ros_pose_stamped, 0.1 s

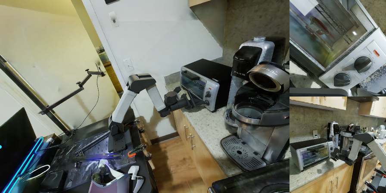R 546 -15 81, 100 2 -8, 7 -68 73, 67. Camera 201 -521 602, 5 85 -53, 93 -24 -29
pose: {position: {x: 0.5457, y: -0.0154, z: 0.0810}, orientation: {x: 0.673, y: 0.298, z: 0.623, w: 0.264}}
gripper: {position: 0.0665}

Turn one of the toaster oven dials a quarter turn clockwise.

pose: {position: {x: 0.5654, y: -0.0191, z: 0.0777}, orientation: {x: 0.674, y: 0.302, z: 0.615, w: 0.277}}
